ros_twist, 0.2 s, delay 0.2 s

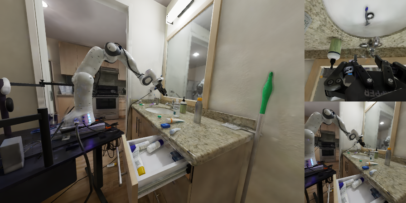R 355 691 184, 35 56 -75, -84 54 1, 55. Camera 829 -219 232, -58 80 -13, 80 59 5

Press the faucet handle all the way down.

twist: {linear: {x: -0.046, y: 0.104, z: 0.018}, angular: {x: 0.08, y: -0.03, z: 0.00}}
gripper: {position: 0.055}
